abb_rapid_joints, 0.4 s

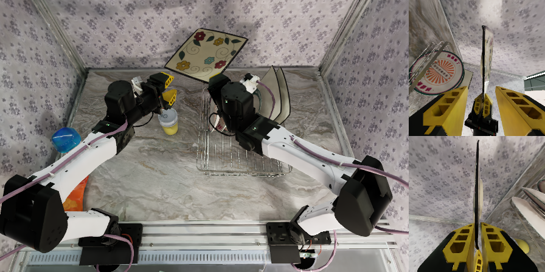R joints 44 85 65 10 29 76, 390 -40 318, 96 24 -16, -6 -35 -93, 7. L joints -22 77 51 19 20 -100, 391 98 294, 76 -64 -13, 24 8 97, 43. Camera -111 -4 852, 50 0 -87, -1 -100 -1
T_ROB_R: MoveAbsJ [43.7,85.1,64.9,10.0,29.1,75.8], vmax, fine, tool0;
T_ROB_R: g_MoveTo 7.1;
T_ROB_L: MoveAbsJ [-22.1,77.1,51.1,18.7,19.9,-99.9], vmax, fine, tool0;
T_ROB_L: g_MoveTo 42.6;

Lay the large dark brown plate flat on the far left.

T_ROB_R: MoveAbsJ [43.6,85.2,65.2,9.6,28.5,75.7], vmax, fine, tool0;
T_ROB_R: g_MoveTo 0.0;
T_ROB_L: g_MoveTo 42.2;
